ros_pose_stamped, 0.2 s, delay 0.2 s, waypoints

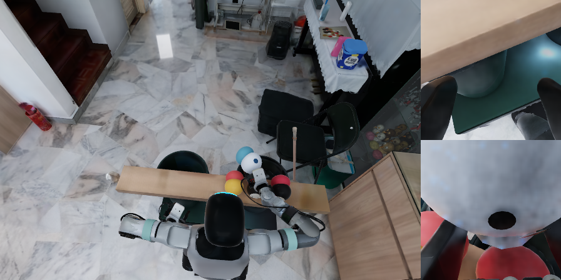R 336 -148 945, 90 28 -33, 35 -91 20, 58. L 176 180 795, 80 -23 -56, -38 -91 -18, 68. Camera -145 27 1869, 57 3 -82, 7 -100 1
right_pose: {position: {x: 0.3364, y: -0.1481, z: 0.9450}, orientation: {x: -0.788, y: -0.206, z: -0.580, w: 0.023}}
right_gripper: {position: 0.0578}
left_pose: {position: {x: 0.1764, y: 0.1803, z: 0.7955}, orientation: {x: 0.856, y: -0.217, z: 0.469, w: 0.014}}
left_gripper: {position: 0.0682}

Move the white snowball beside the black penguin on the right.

right_pose: {position: {x: 0.3446, y: -0.1860, z: 0.9497}, orientation: {x: -0.780, y: -0.215, z: -0.586, w: 0.042}}
right_gripper: {position: 0.0396}
left_pose: {position: {x: 0.1764, y: 0.1805, z: 0.7953}, orientation: {x: 0.856, y: -0.212, z: 0.471, w: 0.013}}
left_gripper: {position: 0.0684}
